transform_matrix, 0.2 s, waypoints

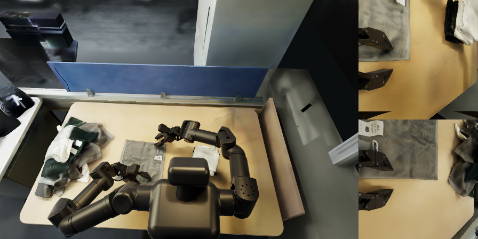R 484 196 21, 5 67 -74, 100 -7 0, 46. L 188 217 20, -5 -67 -74, -100 8 0, 48. Camera -183 27 1282, 57 1 -82, 3 -100 1
right matrix: 0.048 0.998 0.049 0.484 0.735 -0.068 0.674 0.196 0.676 0.004 -0.737 0.021; gripper: 0.046
left matrix: -0.055 -0.997 -0.054 0.188 -0.742 0.077 -0.666 0.217 0.668 0.003 -0.744 0.020; gripper: 0.048

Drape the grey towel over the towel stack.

right matrix: 0.050 0.998 0.049 0.483 0.740 -0.070 0.669 0.194 0.670 0.003 -0.742 0.013
left matrix: -0.055 -0.997 -0.052 0.187 -0.744 0.076 -0.664 0.217 0.666 0.002 -0.746 0.016
